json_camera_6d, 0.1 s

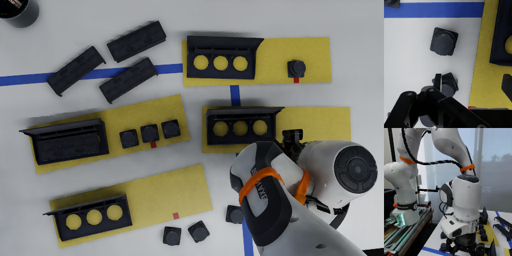R 218 80 890, -6 7 100, -7 -100 7, 80. Camera 966, 6 -5 -100
{"arm": {"position": [0.218, 0.080, 0.890], "rotation": [-0.996, 0.063, -0.060, -0.067, -0.996, 0.067], "gripper": 0.080}}

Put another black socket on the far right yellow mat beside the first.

{"arm": {"position": [0.186, 0.119, 0.904], "rotation": [-0.995, 0.064, -0.072, -0.068, -0.996, 0.051], "gripper": 0.080}}
